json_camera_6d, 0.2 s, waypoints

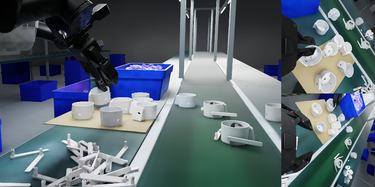R -101 -31 909, 44 71 56, 64 18 -74, 92. L -154 -14 1354, 49 87 -8, -72 35 -60, 7. Camera 319, 0 -98 -18
{"right": {"position": [-0.101, -0.031, 0.909], "rotation": [0.628, -0.682, 0.375, 0.644, 0.184, -0.742], "gripper": 0.092}, "left": {"position": [-0.154, -0.014, 1.354], "rotation": [0.490, -0.353, -0.797, -0.721, 0.349, -0.598], "gripper": 0.007}}

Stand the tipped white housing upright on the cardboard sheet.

{"right": {"position": [-0.102, -0.030, 0.909], "rotation": [0.630, -0.685, 0.365, 0.638, 0.190, -0.746], "gripper": 0.092}, "left": {"position": [-0.166, -0.001, 1.344], "rotation": [0.522, -0.442, -0.730, -0.722, 0.226, -0.654], "gripper": 0.000}}
